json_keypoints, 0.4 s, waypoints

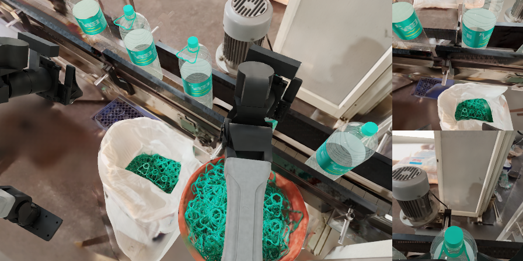R 496 -198 320, 92 -10 -37, -8 -100 5, 69. L 335 306 230, 75 1 -66, 0 -100 -2, 73. Camera 96 -208 847, 41 20 -89, 44 -90 0
{"right": {"points": [385.4, -186.3, 364.8, 500.0, -153.7, 318.2, 492.5, -242.0, 322.3]}, "left": {"points": [244.7, 305.1, 308.9, 335.0, 259.9, 229.1, 335.2, 353.1, 230.9]}}

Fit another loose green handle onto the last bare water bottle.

{"right": {"points": [337.6, -187.6, 380.0, 452.1, -155.2, 333.2, 444.6, -243.1, 337.4]}, "left": {"points": [244.7, 305.1, 308.7, 334.9, 259.8, 228.8, 335.1, 353.1, 230.6]}}
